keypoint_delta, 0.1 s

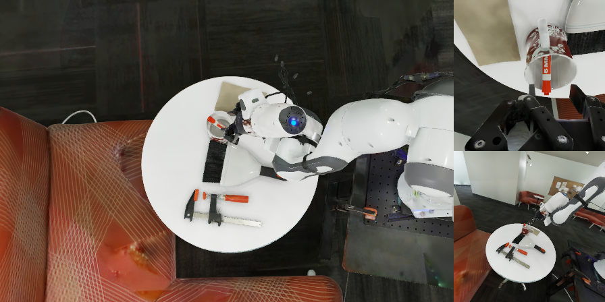R -7 1275 296, -46 87 19, -37 1 -93, 52. Camera 1422, -1 99 16, 100 1 0

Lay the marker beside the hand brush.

R493512501493501476510500519
